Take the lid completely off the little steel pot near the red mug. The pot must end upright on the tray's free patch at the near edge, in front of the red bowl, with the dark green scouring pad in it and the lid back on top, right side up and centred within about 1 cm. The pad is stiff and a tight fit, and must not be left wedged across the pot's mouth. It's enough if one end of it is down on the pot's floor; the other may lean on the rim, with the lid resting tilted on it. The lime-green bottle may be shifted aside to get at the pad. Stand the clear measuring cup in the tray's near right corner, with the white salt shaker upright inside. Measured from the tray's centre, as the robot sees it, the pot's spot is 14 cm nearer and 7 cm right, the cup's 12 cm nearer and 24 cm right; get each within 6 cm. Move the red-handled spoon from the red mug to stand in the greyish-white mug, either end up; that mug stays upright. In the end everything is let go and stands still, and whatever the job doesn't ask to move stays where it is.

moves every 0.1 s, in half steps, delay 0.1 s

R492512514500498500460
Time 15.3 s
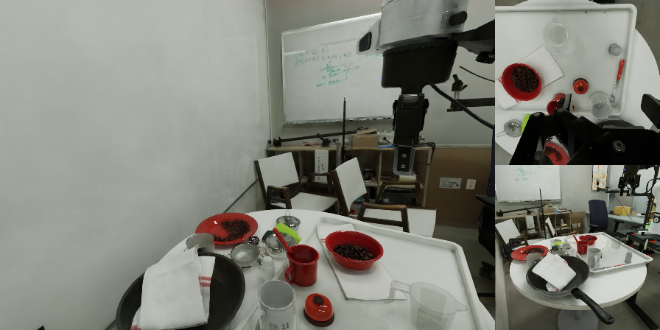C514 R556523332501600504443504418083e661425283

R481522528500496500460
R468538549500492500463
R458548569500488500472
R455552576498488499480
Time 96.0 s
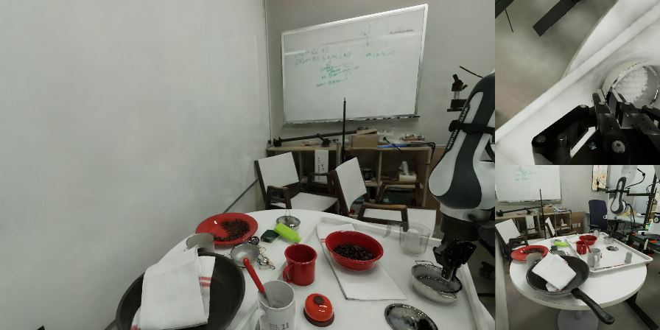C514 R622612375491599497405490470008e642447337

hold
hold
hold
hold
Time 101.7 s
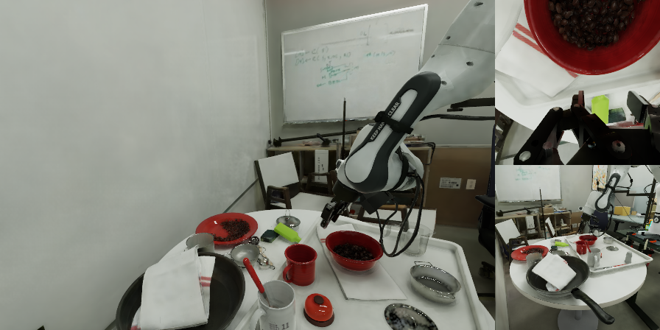C514 R557593419471591529425497434055e622458338

R433546559510488500500
R433552559507490500500
R436556552506492499500
R438556549504494498500
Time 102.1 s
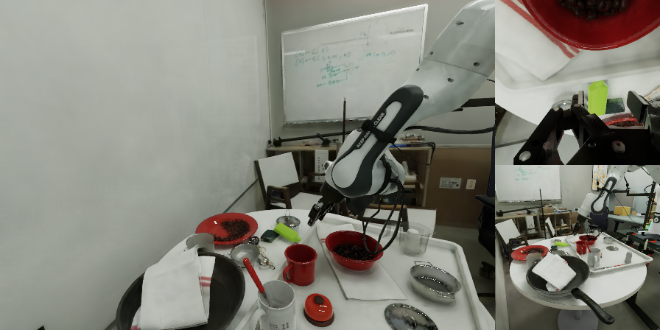C514 R548595427468589532427498431055e619465342

R445556543501494496500
R454554538500496493500
R467548530500496493500
R474544525500498493500
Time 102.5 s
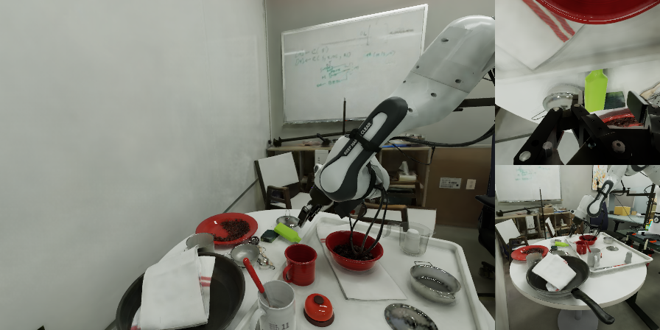C514 R541598431466588533429498430055e616472344

R479544522499498494500
R481542518498500493500
R483542520498500493500
R482542517498500493500
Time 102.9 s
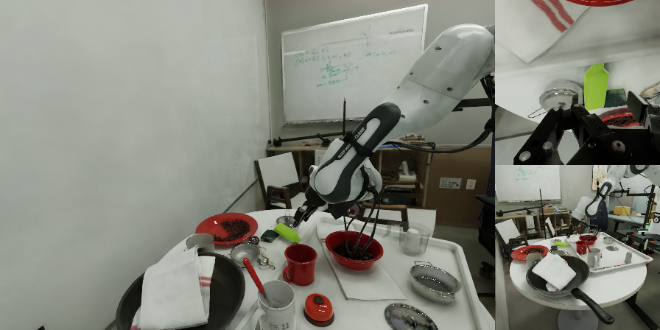C514 R538599434466588533429499429055e614475344

R482542517498500493500
R485540514498500493500
R490538510498500493500
R495536506498500493500
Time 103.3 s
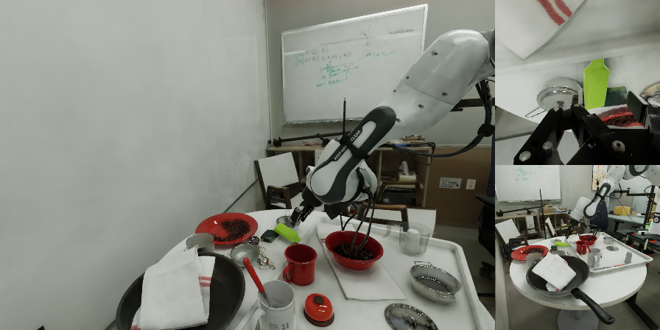C514 R536600436465588533429498430055e613478345

R499536504498500493500
R500534503499500492500
R500534503499500492500
R499530504499500494500
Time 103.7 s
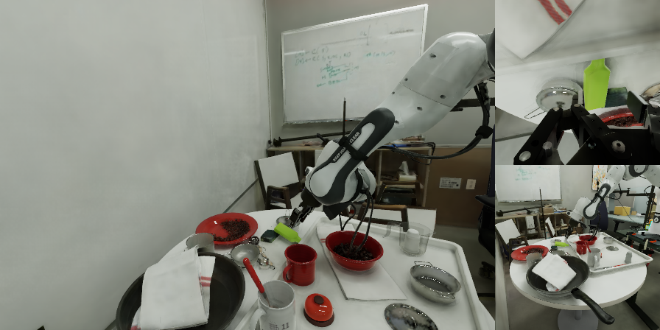C514 R536601436466588533429499429055e612479345

R498522503
R498512503
hold
R502496501
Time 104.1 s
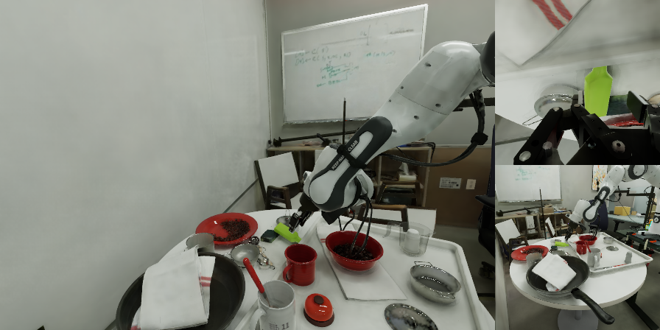C514 R535605436468589532429500429055e611482345

R501494498
R502494497
R502496497
R504496495
R504496495
R504496495
R504496495
R504496495
R504496495
R504496495
R504498495
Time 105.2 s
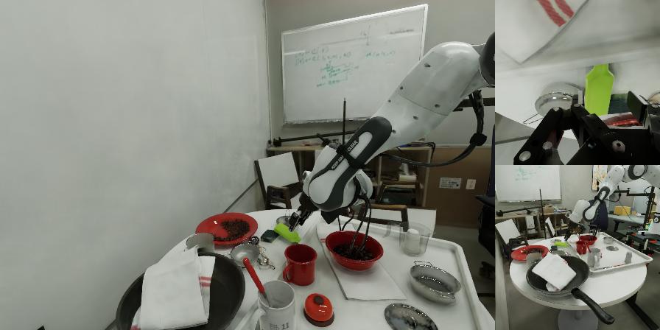C514 R535605437468589533429500430055e611482345

R504500495
R504500495
R502500497
hold
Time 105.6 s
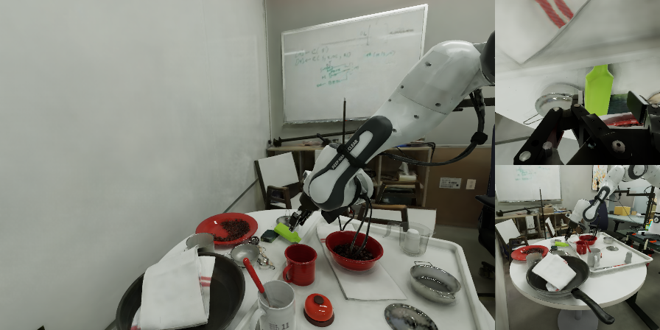C514 R535605436468589532429500430055e611482345

hold
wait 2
R494514505
R487528510
R481542516
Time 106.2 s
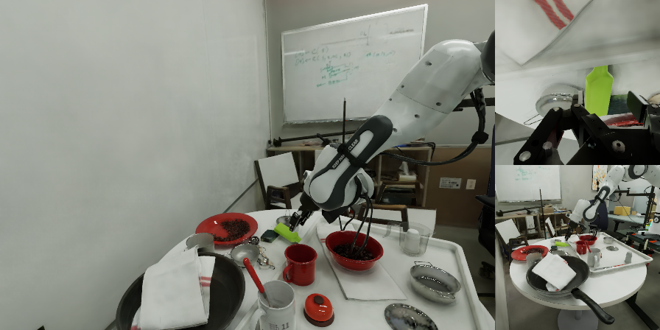C514 R536605436468589532429500430055e611482345

R476552522
R471556528
R467556533
R466550532
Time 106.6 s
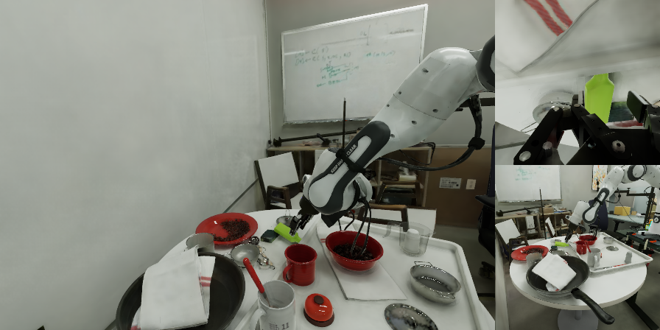C514 R535609436469590531429500429055e610485346

R469544531
R471536528
R474532525
R476526522
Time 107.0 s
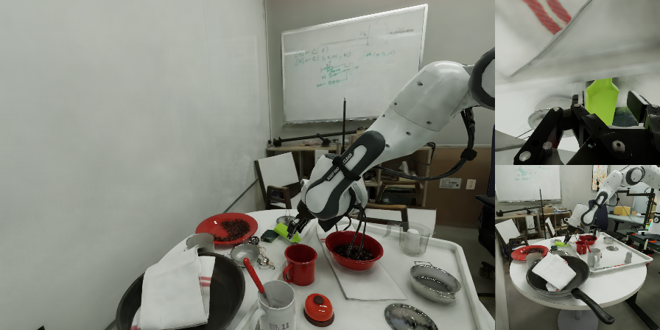C514 R534614438469590531429499429055e610491347

R478520519
R482518517
R484516515
R485516514
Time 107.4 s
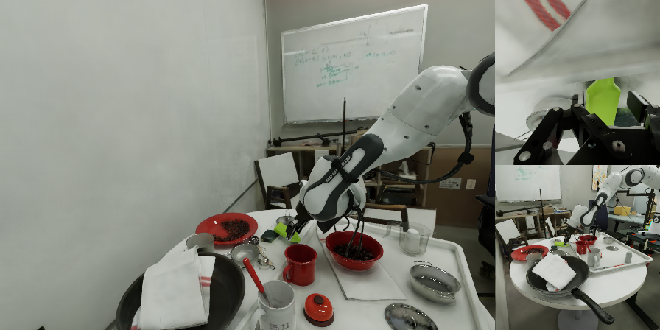C514 R533615439468590531429499429055e609493347

R485516514
R485512514503498500460
R488506513503498500460
R489498512503500500460
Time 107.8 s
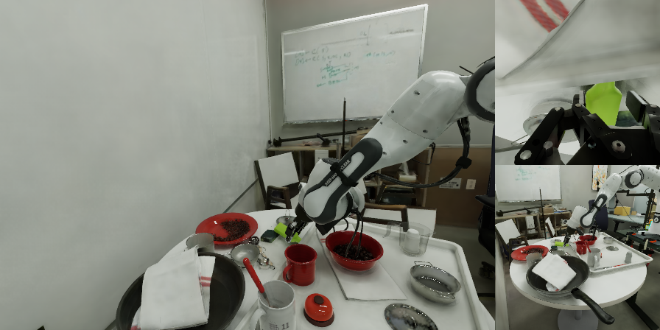C514 R532617439468590531429499429048e609495347

R494494508502500501460
R499496504500500500460
R503496500500500500460
R506498499
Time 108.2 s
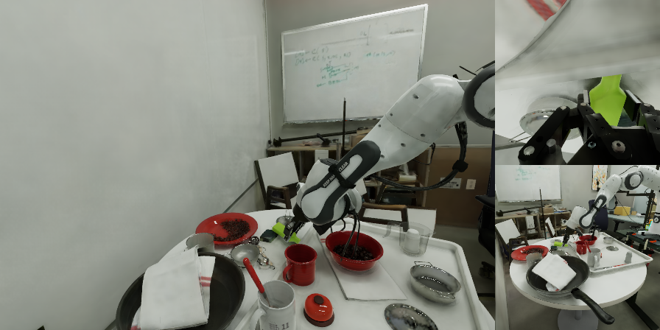C514 R530617441468589532430500429043e608497347

R506498499
R504498498
R504498498
R493482492
R482468487498504499490
R479446482496516499490
R478426476491530498490
R483432472487540498490
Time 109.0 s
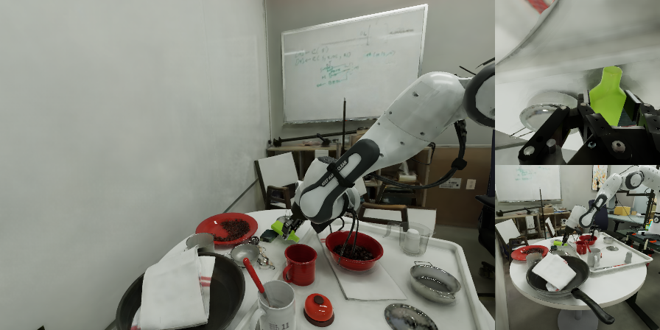C514 R528614441469589533427500432043e607496345

R490446467484548498490
R498466466484550498490
R503482467484552498490
R504494468484554498490
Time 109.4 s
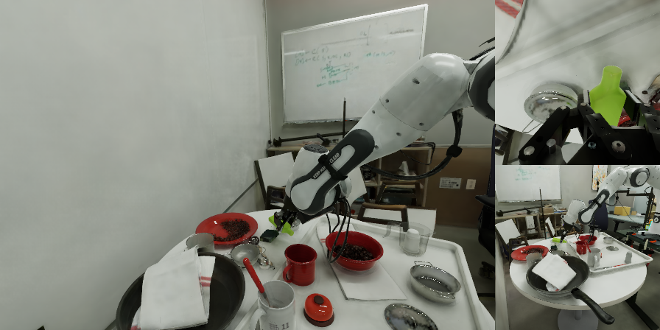C514 R525606438478592533414497450043e601491339

R503498470483554500490
R496498472484552501490
R491500476484552501490
R488504479484552501490
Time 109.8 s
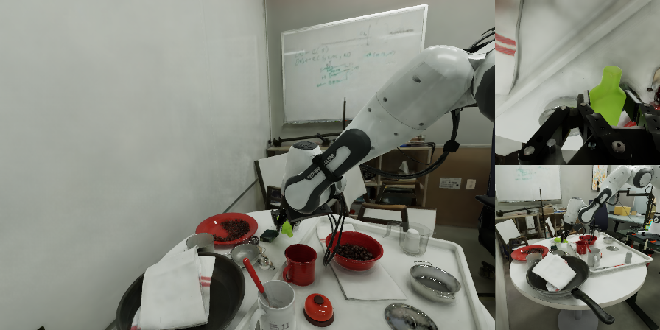C514 R526605434488594531403496475043e597491333

R484510481484552501490
R482516481486552502490
R480522480486550502490
R480538483489544502490
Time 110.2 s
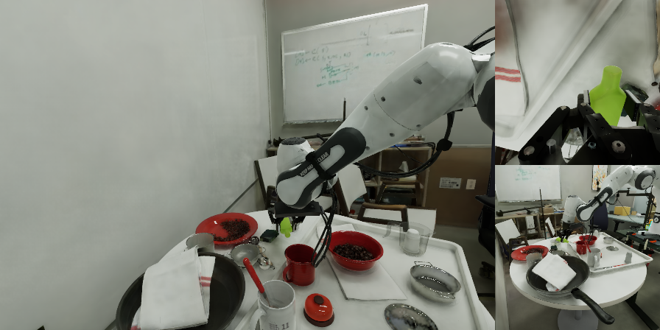C514 R526604431497596526400497501043e594493331

R481548486489534502490
R481554488490526503490
R483546492493518502490
R485542496495510504490
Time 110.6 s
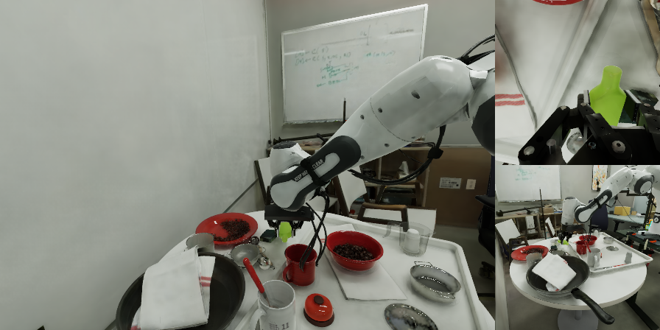C514 R525608429503597523402498519043e593498331

R486534499496504505490
R488532499496502505490
R488530499496502505490
R490530497496502505490
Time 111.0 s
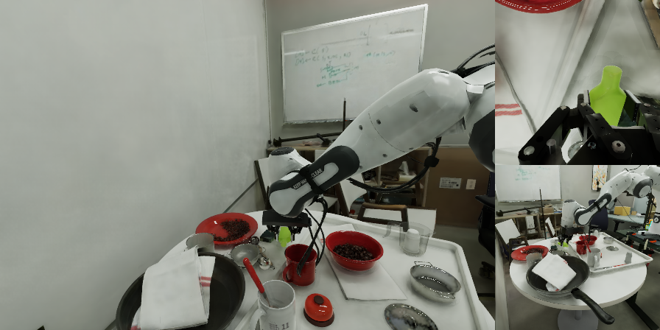C514 R524612429504597523402499522043e593503331

R490532497496500505490
R490528497495500506490
R490522497495500506490
R490516497495500506490
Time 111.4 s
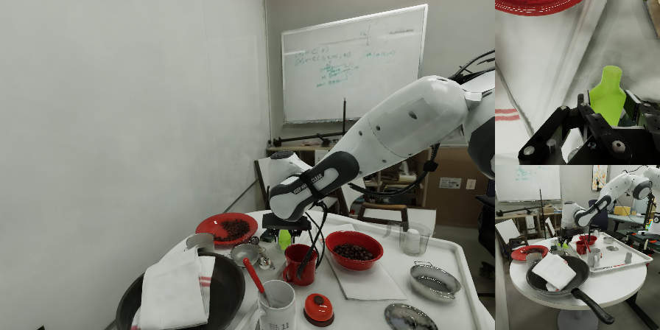C514 R524615429504597523403499522043e593505332

R490512497495500506490
R488510496495500506490
R491510496496500505490
R492510497
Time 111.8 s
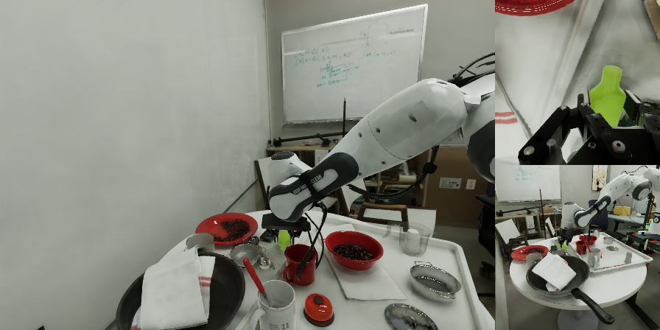C514 R524616429503598522403497523043e594506332

R495506496
R497504498
hold
hold
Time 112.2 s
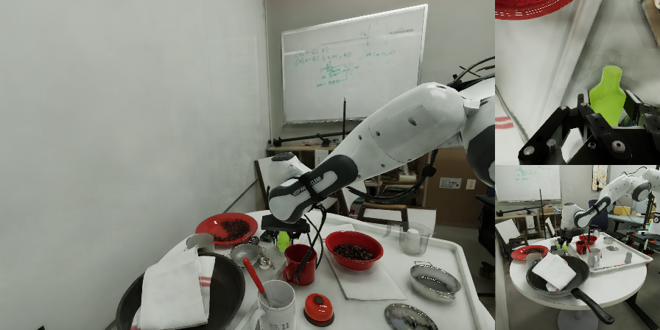C514 R523617429502598521403497523043e594507332

hold
hold
hold
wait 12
R501498498500500500514
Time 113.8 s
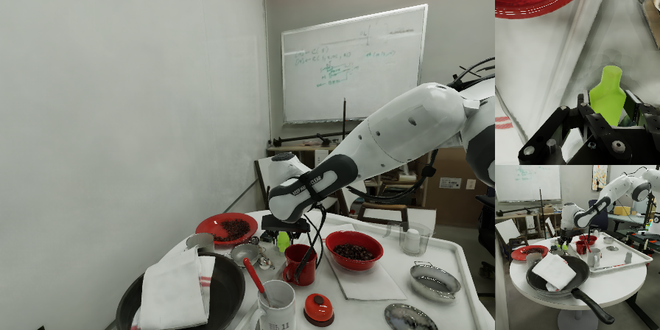C514 R523617429501598521403497523043e594508332

R501498498500500500513
R501498498500500500513
R501498498500500500508
hold
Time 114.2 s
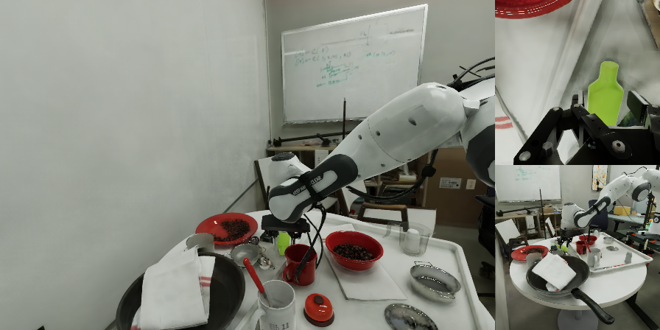C514 R523617429501598521403496523056e594507332

hold
hold
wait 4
R501478498
R500458500
